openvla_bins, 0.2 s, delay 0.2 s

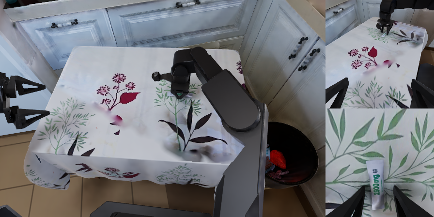R 69 -66 816, 3 52 86, 11 -85 51, 45. L -357 -26 600, 85 -11 52, 40 77 -49, 99. Base. Camera 677, -4 -53 -85

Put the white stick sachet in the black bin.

129 128 128 128 129 127 1 128 128 128 128 128 128 253 128 128 128
